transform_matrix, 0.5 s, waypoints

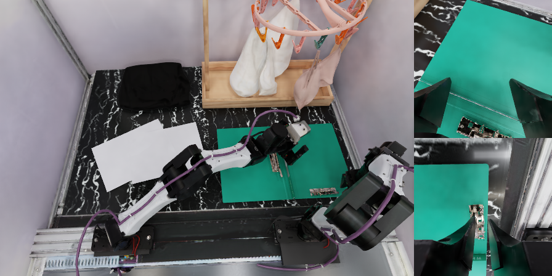R 125 -468 59, -3 -23 -97, -100 0 3, 20. L 306 -318 66, 34 -86 -37, -93 -37 1, 91. Camera -104 20 899, 48 -1 -88, -4 -100 -1
right matrix: 0.008 -1.000 -0.026 0.125 -0.973 -0.002 -0.229 -0.468 0.229 0.028 -0.973 0.059; gripper: 0.020
left matrix: 0.148 -0.928 0.342 0.306 -0.340 -0.373 -0.863 -0.318 0.929 0.011 -0.371 0.066; gripper: 0.091

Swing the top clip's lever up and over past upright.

right matrix: 0.009 -1.000 -0.007 0.126 -0.979 -0.008 -0.201 -0.463 0.201 0.009 -0.979 0.055
left matrix: 0.136 -0.925 0.355 0.300 -0.318 -0.380 -0.869 -0.328 0.938 0.006 -0.346 0.067
